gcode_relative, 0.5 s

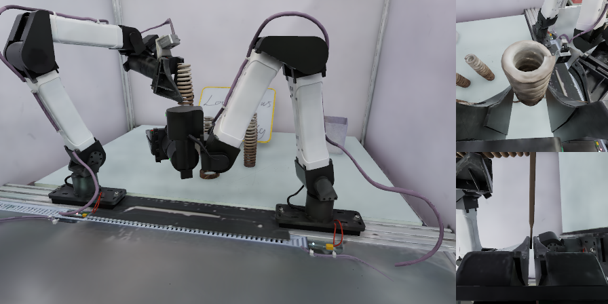R 32 111 195, 84 54 1, -1 3 -100, 4. L 167 67 271, -23 -93 -30, -97 23 3, 48. Camera -598 -197 403, 92 17 -36, 18 -98 0

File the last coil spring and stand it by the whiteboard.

T1 G91 G1 X-0.3 Y-0.3 Z0.0 A0.0 B0.0 C0.0 S0.0
T2 G91 G1 X-0.2 Y0.5 Z-0.8 A0.2 B0.2 C0.1 S3.7
